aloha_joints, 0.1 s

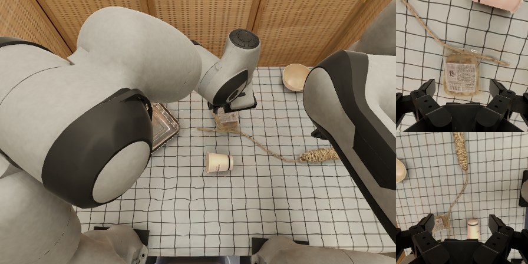R joints -1 -41 1 -153 1 113 46, 337 -248 331, 3 0 -100, -100 2 -3, 85. L joints -21 21 -13 -124 7 144 82, 465 -70 99, -2 -1 -100, -25 97 -1, 85. Camera 71 10 846, 37 2 -93, 7 -100 0
[-0.370, 0.372, -0.229, -2.161, 0.115, 2.514, 1.424, 1.00, -0.020, -0.722, 0.018, -2.665, 0.012, 1.976, 0.801, 1.00]

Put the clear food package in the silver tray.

[-0.386, 0.409, -0.215, -2.136, 0.155, 2.529, 1.409, 1.00, -0.020, -0.722, 0.018, -2.665, 0.012, 1.976, 0.801, 1.00]
